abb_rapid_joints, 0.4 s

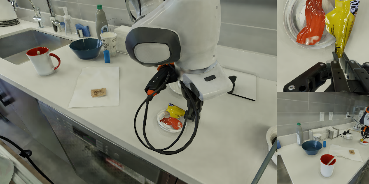R joints -2 26 -38 -128 43 160 16, 433 -414 35, 19 -18 -96, 98 2 19, 12. Camera 66 -427 399, 67 40 -63, 51 -86 0
MoveAbsJ [-1.8,26.2,-38.4,-128.3,43.4,160.2,15.8], vmax, fine, tool0;
g_MoveTo 11.6;

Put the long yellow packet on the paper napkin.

MoveAbsJ [12.6,16.2,-48.6,-136.0,29.9,158.4,26.1], vmax, fine, tool0;
g_MoveTo 0.0;
